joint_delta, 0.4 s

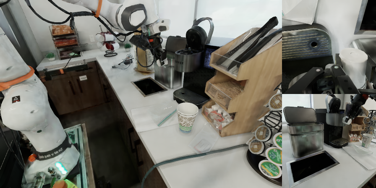R joints 8 -8 2 -127 5 140 5, 580 113 256, 33 12 -94, -4 99 12, 34. Camera 199 -516 487, 32 80 -50, 91 -41 -9

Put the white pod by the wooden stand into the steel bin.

R518539538576454440575466
